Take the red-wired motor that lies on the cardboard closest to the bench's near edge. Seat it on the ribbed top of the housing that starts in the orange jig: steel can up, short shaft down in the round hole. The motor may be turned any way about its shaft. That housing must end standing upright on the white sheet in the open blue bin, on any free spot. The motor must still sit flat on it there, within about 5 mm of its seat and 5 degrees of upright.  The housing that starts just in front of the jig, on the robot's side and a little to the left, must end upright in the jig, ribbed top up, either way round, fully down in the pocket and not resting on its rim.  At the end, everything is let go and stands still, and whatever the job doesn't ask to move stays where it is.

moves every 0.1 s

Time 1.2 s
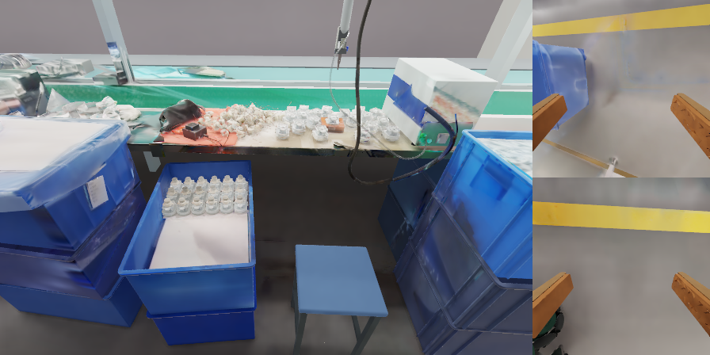C537 R611731254504597525600495501072e615628166 L310669249467594510594534497072e338596165 E500537

L487439530500508504500e472473522
L495455521499506503500e480480518
L498474512500504502500e489488510
L499491504e497496503
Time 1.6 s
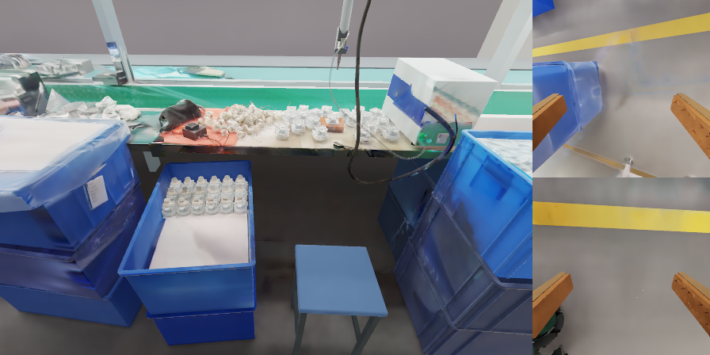C537 R611731254504597525600495501072e615628166 L308652258464593512592537489072e330588171 E500537

hold
L499501499
L499501499
L499501498
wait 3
L494498498498499501500e497497503
L477491492494497503500e491488508
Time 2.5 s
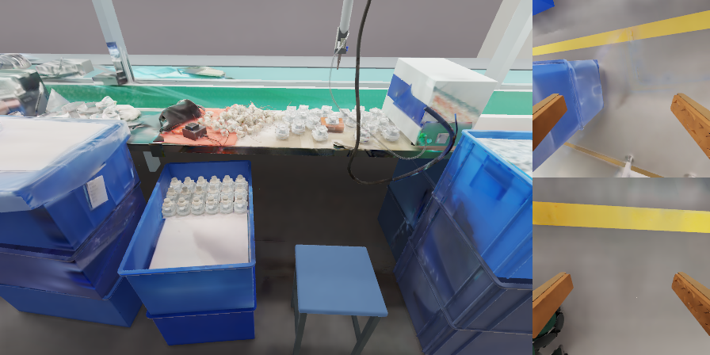C537 R611731254504597525600495501072e615628166 L308652257464593511592537489072e330588171 E500537

L458480486491494505500e485477513
L446466483488491506500e480467520
L442451486486489507500e477460530
L446437496487489505500e478455539
